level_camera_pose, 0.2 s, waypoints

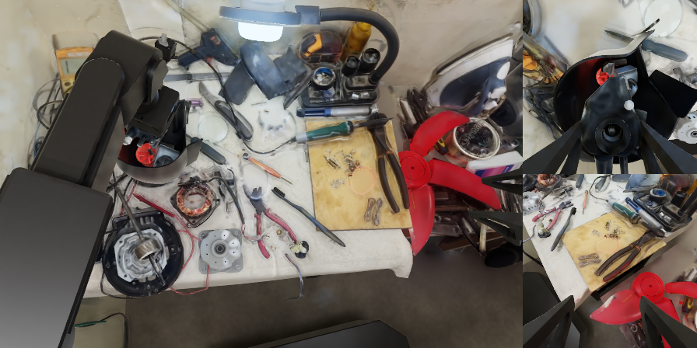R 404 557 186, -66 64 39, 51 0 86, 65. L -156 551 301, -13 99 5, 93 14 -34, 54. Base. Camera 716, 6 93 37, 100 -7 0
R601639297434564539551500586065 L461638325487599505593514466054 B500500500

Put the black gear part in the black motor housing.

R601639297434564539551500586066 L461642326487599506593514467043
